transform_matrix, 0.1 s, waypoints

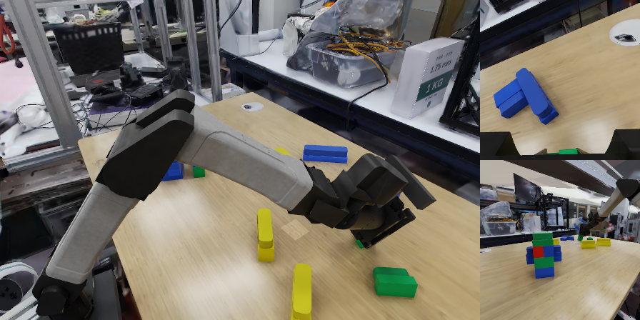R 569 -119 50, 83 14 -54, -5 -95 -32, 32. Camera 161 -406 514, 34 76 -55, 90 -43 -5
matrix: 0.554 -0.049 0.831 0.569 -0.294 -0.945 0.140 -0.119 0.779 -0.322 -0.538 0.050; gripper: 0.032

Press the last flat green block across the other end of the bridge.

matrix: 0.489 -0.135 0.862 0.554 -0.488 -0.861 0.142 -0.100 0.723 -0.490 -0.487 0.064; gripper: 0.000
